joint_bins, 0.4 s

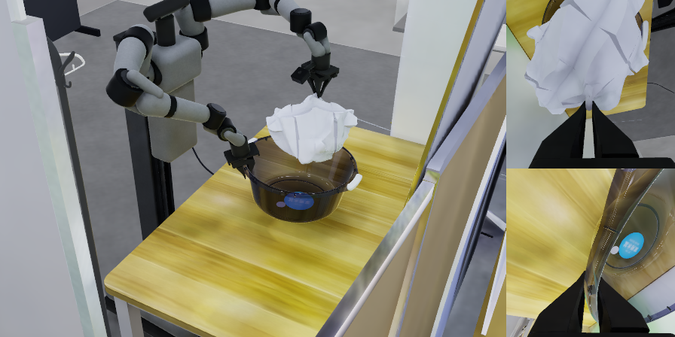R joints -79 52 -95 -123 -15 15 -49, 337 -62 163, 13 15 -98, 64 74 20, 14. L joints -92 47 -65 -96 5 29 -93, 470 136 404, 0 0 -100, -98 21 0, 9. Camera 1215 -1346 1250, -46 69 -56, 83 55 0

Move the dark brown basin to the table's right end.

128 133 128 130 129 124 129 0 128 128 128 128 128 128 128 0
